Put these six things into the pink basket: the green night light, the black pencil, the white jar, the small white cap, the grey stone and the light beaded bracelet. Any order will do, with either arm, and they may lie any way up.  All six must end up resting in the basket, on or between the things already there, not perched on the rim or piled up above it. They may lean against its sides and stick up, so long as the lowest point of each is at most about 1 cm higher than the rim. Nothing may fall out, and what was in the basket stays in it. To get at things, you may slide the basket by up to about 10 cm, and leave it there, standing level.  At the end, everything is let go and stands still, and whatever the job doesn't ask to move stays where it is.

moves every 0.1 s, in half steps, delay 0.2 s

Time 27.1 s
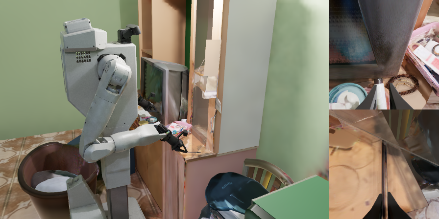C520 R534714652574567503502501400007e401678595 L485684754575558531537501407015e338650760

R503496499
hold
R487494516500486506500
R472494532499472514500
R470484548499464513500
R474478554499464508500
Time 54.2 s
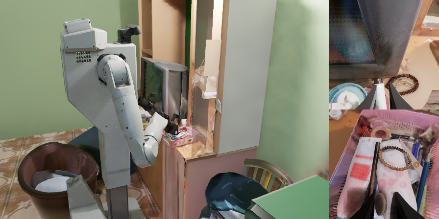C520 R520704696549573549569502428026e469672564 L485684753575558531537501407015e338650760

R496462505503500499500
R497454535506498496520
R496458563509496495520
R498468564508496497511e492526557
R506478567508498497500e492528564
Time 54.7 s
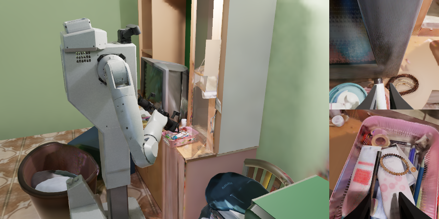C520 R520699698550571549569501427039e469673567 L485684753575558531537501407015e338650760

R508494572506498496500
R498504579507496499500
R506498582508498497500
R517496580508500497500e500518575
R514502579505498498500e498516575
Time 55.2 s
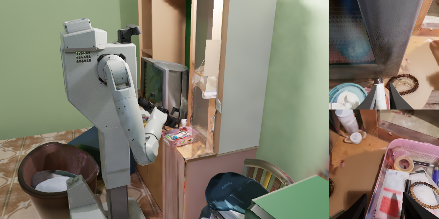C520 R521698715552568552570502429045e469678582 L485684753575558531537501407015e338650760

R507508578507498499500
R507512578505496498500
R513512576505498498500
R520512573506498496500e504504564
R516514567506498496500e500504558
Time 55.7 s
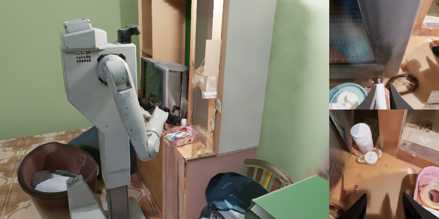C520 R524701732553565555571502429045e470681598 L485684753575558531537501407015e338650760

R507516559
R505512547504498500500
R507510535
R509510525505498498500
R510510519
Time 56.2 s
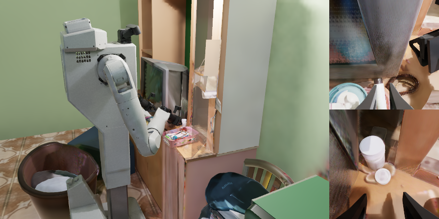C520 R528706746553562557571503430045e472681609 L485684753575558531537501407015e338650760

R504508517
R502506516e493502512
R501502518503498497500e493502512
R500504517
R501508513
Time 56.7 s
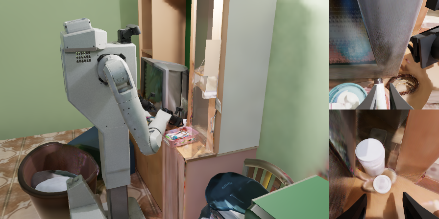C520 R531709749555560558571502430045e473681612 L485684753575558531537501407015e338650760

R498506510
R499498508
R497494507
R497492507
R498494506
